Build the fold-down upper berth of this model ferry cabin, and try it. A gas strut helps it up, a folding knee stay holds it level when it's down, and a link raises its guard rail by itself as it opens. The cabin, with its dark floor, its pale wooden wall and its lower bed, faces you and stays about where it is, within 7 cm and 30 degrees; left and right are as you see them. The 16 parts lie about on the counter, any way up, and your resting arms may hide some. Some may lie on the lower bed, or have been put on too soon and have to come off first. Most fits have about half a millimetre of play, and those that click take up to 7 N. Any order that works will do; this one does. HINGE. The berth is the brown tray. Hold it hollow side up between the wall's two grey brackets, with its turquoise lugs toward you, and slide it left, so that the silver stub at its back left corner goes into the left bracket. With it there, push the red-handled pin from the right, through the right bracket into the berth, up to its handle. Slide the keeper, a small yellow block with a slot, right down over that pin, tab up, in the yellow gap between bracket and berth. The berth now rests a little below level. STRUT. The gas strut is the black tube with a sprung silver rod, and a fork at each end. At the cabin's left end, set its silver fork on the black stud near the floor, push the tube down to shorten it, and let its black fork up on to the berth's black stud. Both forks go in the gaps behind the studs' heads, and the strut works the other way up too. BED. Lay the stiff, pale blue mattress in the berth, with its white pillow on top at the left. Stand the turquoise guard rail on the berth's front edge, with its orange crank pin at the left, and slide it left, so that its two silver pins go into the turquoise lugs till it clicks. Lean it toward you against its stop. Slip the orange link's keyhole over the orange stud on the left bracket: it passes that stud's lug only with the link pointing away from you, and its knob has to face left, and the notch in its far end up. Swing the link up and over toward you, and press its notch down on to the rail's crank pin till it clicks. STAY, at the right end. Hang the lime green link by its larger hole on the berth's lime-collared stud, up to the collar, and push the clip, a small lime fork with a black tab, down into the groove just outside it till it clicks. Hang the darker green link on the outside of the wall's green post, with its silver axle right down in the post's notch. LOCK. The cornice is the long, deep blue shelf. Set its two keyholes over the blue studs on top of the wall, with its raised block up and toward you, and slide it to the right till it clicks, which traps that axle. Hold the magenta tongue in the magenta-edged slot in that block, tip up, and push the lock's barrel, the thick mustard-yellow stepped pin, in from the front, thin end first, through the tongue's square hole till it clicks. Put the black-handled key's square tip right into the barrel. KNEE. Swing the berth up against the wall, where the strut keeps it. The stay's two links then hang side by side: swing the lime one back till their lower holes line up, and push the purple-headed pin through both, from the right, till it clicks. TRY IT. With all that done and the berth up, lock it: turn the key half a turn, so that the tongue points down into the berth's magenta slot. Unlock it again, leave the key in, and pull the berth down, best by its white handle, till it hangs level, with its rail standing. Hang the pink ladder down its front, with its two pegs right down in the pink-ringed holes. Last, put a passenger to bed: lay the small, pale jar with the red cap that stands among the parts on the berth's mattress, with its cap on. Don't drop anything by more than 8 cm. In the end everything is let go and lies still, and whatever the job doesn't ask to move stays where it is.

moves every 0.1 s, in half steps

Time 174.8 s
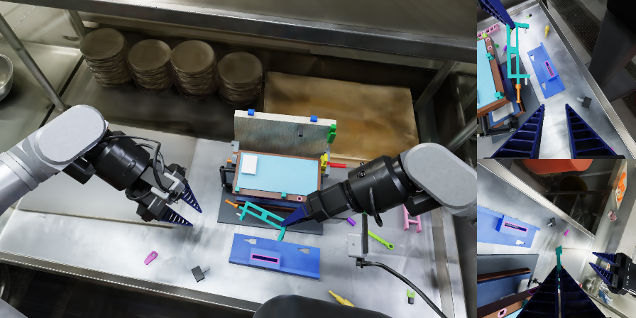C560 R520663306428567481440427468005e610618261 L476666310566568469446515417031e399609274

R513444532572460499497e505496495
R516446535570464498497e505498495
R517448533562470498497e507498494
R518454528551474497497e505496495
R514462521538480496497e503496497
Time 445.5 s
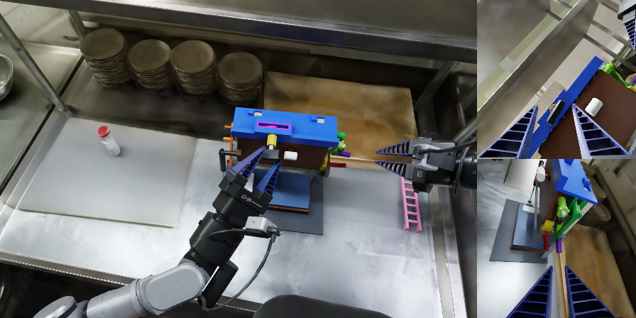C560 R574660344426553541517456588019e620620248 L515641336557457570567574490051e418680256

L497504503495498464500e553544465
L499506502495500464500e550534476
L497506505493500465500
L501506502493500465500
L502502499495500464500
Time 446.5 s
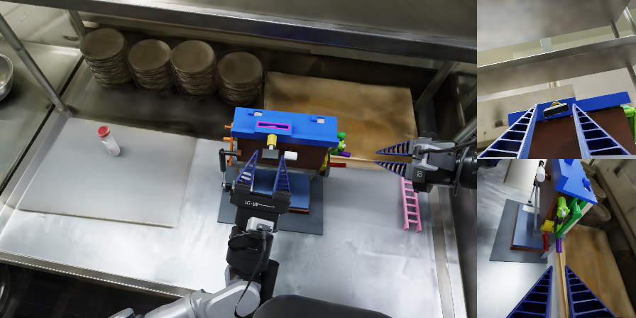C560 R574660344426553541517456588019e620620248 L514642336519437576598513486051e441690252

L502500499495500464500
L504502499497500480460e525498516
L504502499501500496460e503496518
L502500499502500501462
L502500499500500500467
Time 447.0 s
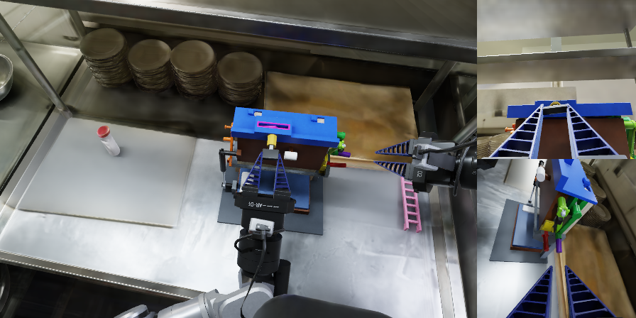C560 R574660344426553541517456588019e620620248 L514642336511437577599500486034e447690254

L502500499500500500467
L500500500500500500467
L502500501502500516490
L503500503504500532490
L502500501504502538490
L502500501504502538490
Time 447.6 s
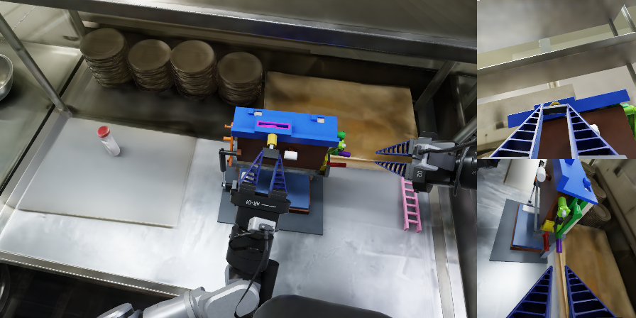C560 R574660344426553541517456588019e620620248 L514642337524438575597522487034e438689255

L502500499506502538490e445482511
L502502499504502538490e447480510
L502502501503502536490
L502502499505502536490
L502502499506500538490
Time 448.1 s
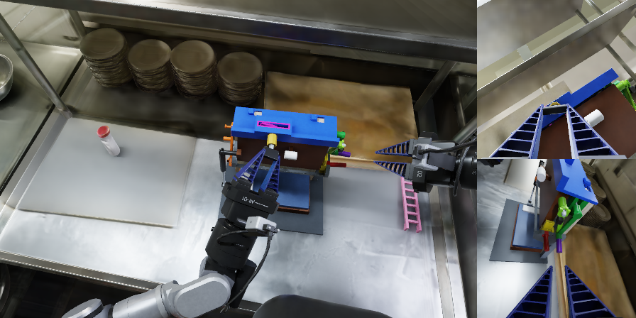C560 R574660344426553541517456588019e620620248 L515642337543445572585551488034e426684256

L502502499504500538490
L502502499503502536490
L502502499503502536490
L502502499504500538490
L500502500503500536490
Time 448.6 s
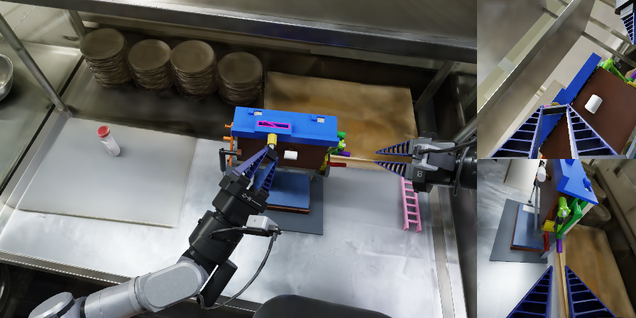C560 R574660344426553541517456588019e620620248 L515642337561463570559580492034e414676259

L500504500503502536490
L502504499506502538490
L502504499506500538490
L502504499504500538490
L500502500503500536490
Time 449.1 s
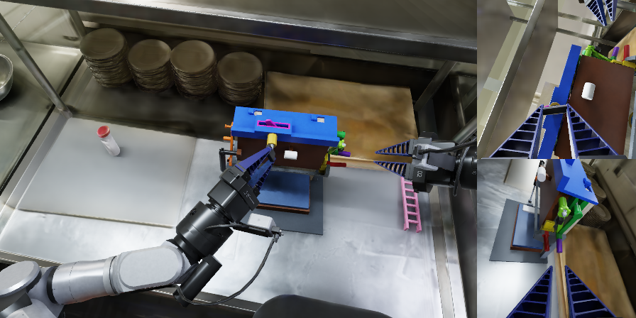C560 R574660344426553541517456588019e620620248 L516643337571482569528596496034e404657270

L499504498504500538490
L500504500504500538490
L500504500506502538490
L500504500506502538490
L500504500504500538490
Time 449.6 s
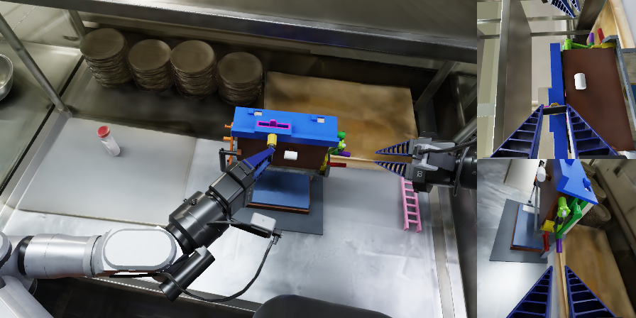C560 R574660344426553541517456588019e620620248 L516643336573504568493600501034e401637278

L500502500502498522521
L500500500501500504521
L499502502500500500518
hold
hold
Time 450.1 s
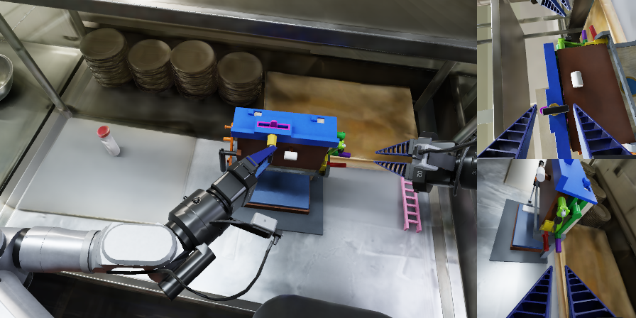C560 R574660344426553541517456588019e620620248 L516644336573509568488599501053e401633279

hold
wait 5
Le499502498
L496500501499500498500e497506495
L495502503497502495500e493512488
L491504506494502493500e489518482
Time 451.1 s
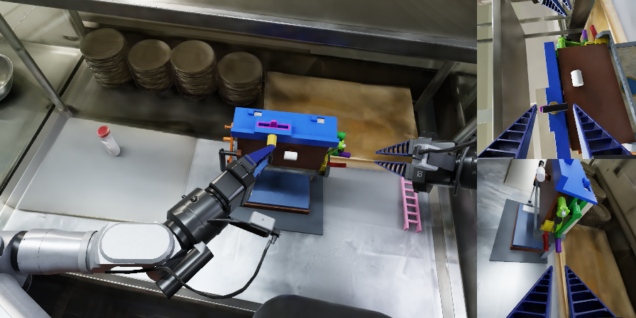C560 R574660344426553541517456588019e620620248 L515644337573508567489599500053e400634277

L484504510494502493500e485522475
L478504510496502493500e482526470
L471504514495500491500e479528462
L463504516495500491500e478526456
L451504519495500491500e474524449
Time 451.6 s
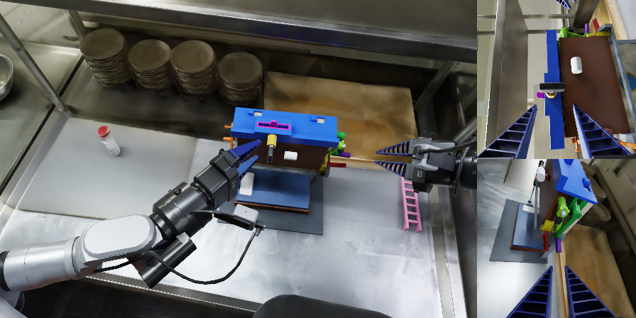C560 R574660344426553541517456588019e620620248 L508644340575505566496600496053e395640268

L441504520496498493500e474520441
L430504519496496493500e473516437
L424502516498496494500e474510433
L417504514e475504430
L412504511502496499500e477498430
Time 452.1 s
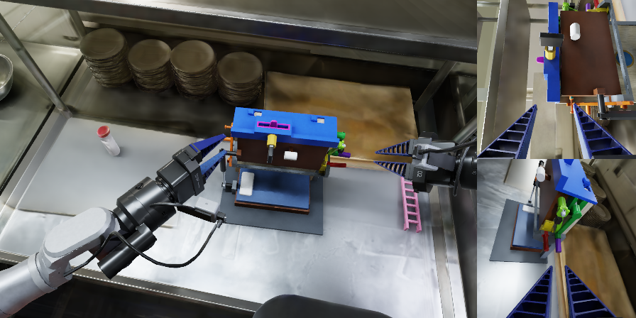C560 R574660344426553541517456588019e620620248 L490645344574503567500600495053e388642252

L408502506504494501500e481490429
L409502500503494503500e483484430
L412500495502496506500e486478433
L416498489504498507500e490474439
L424498485505498509500e493472442
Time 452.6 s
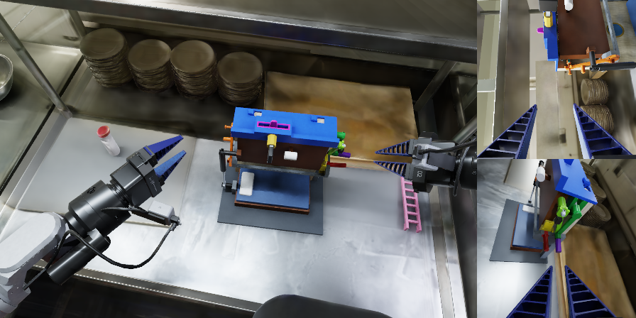C560 R574660344426553541517456588019e620620248 L468644342573504568496600499053e384637236

L434496485503498510500e495470450
L443496482503500510500e497470457
L452496484502500508500e499472465
L461496488502500506500e501478471
L474496488502500506500e501484479
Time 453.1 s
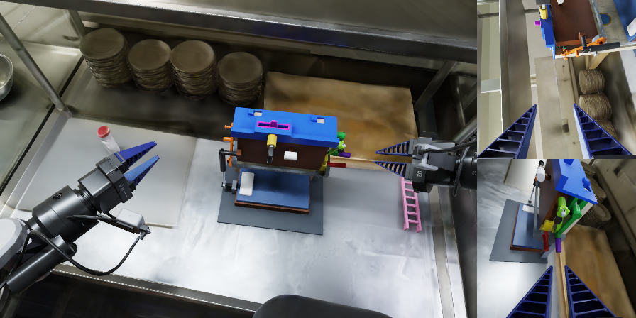C560 R574660344426553541517456588019e620620248 L457643339573507568489599501053e384630227

L483498492e501490487
L493500496e500496494
hold
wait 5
Re500500500
R499500498503502497500e506500490
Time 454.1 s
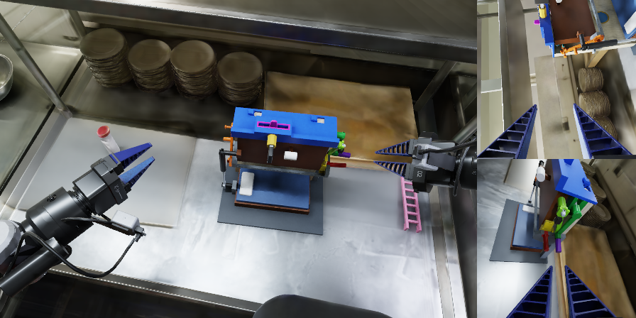C560 R574660344426553542517455588019e621620247 L455643338573508568488599501053e384629225

R499502496507504496500e513500478
R496500493513504494500e518500466
R493498489517506493500e522498457
R485492481519504493500e521494449
R477490475521502492500e520490445
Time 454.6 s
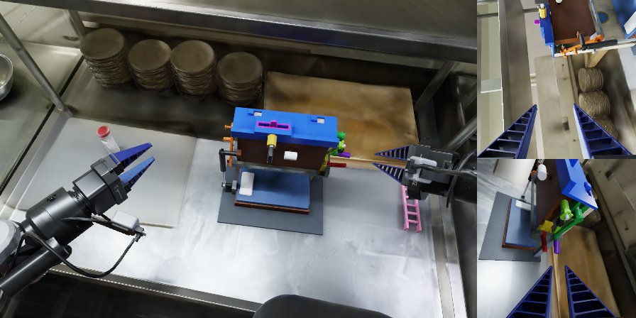C560 R572659342431550552518443580019e625619238 L455643338573508568488599501053e384629225

R469484469523502492500e518488443
R461480461525500491500e516484442
R451476455523498494500e512480445
R446478452521496494500e508478452
R445480450519494495500e504478460
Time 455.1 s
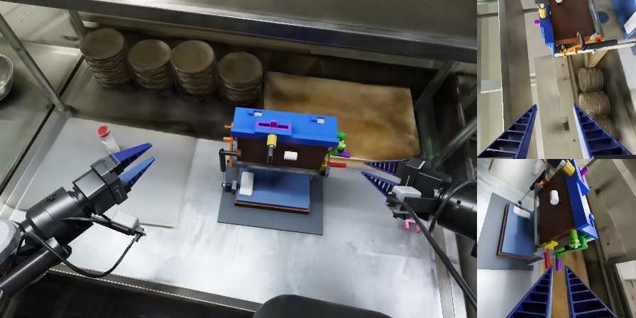C560 R562653333434542562514426566019e628615225 L455643338573508568488599501053e384629225

R450482453514494496500e501480467
R461486463510494499500e500484475
R473490476508496500500e500490485
R489498489e500494494
R495498495
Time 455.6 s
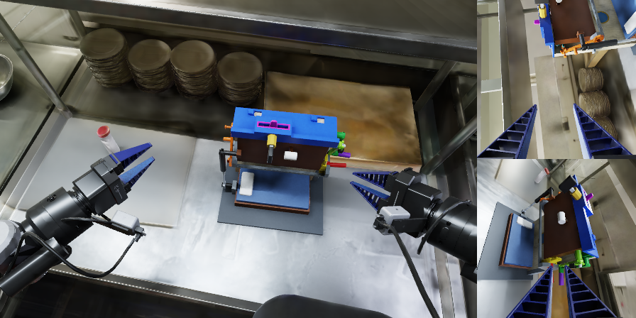C560 R555651327432539562512422561019e629612220 L455643338573508568488599501053e384629225

hold
hold
hold
hold
R495502505506500498500e501506504
R488512524517498495500e501526518
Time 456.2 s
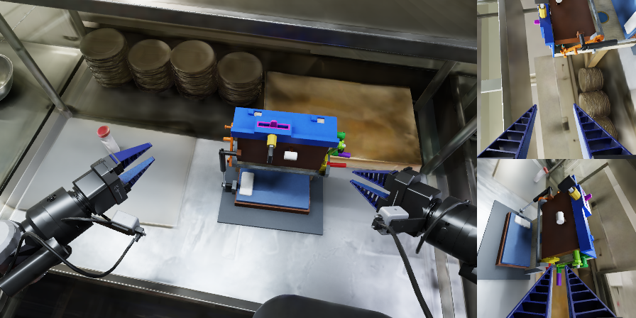C560 R555651328433537564511419558019e628614222 L455643338573508568488599501053e384629225

R469524539533494493500e502554537
R453526548547492491500e496576549
R435524542554490492500e489586553
R424518526554492494500e483588552
R422510510552494494500e477578545
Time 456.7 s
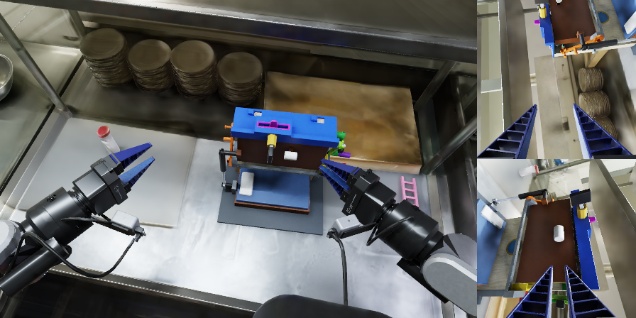C560 R539655338429511570500401515019e626631233 L455643338573508568488599501053e384629225

R429502498543494497500e476564535
R455500495525496500500e485540521
R485502498508500500500e494516508
hold
hold
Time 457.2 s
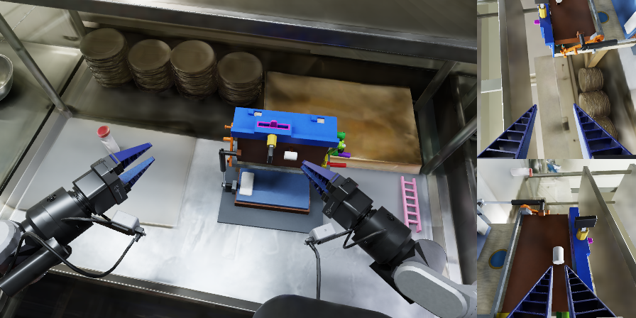C560 R531655337428500570499400499019e623639237 L455643338573508568488599501053e384629225

hold
hold
R497500503500500500513
R493500506500500500513
R494500508500500500508
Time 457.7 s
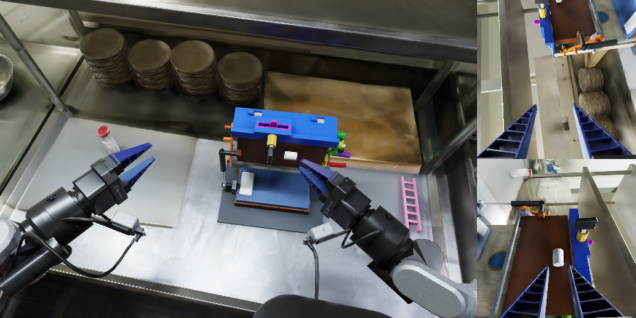C560 R530655338428500569499400499031e623640238 L455643338573508568488599501053e384629225

R496500509
R496502509
R494502510
R498502507
R498500507
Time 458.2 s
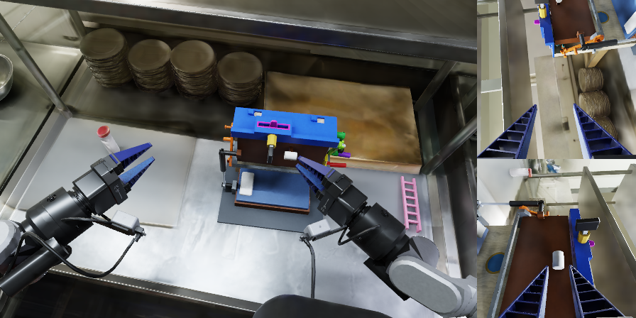C560 R529655339428500569499400499031e622640240 L455643338573508568488599501053e384629225

R498500509
R496500509
R498500507
R497500505
R498500507
